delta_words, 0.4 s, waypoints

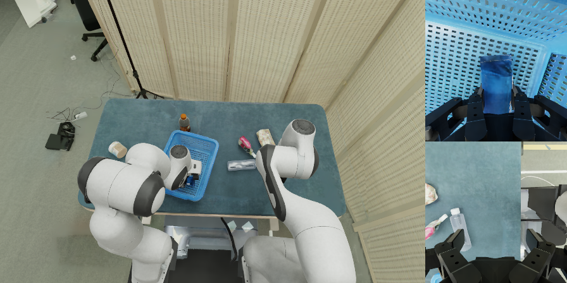R 289 950 390, 0 100 -3, -8 -3 -100, 85. L -118 1210 437, -1 100 -1, -4 -1 -100, 32. Camera 1255, 2 88 48, 100 -2 0

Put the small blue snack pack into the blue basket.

L right 1 down 17 away 3 tipaway 0 close 27
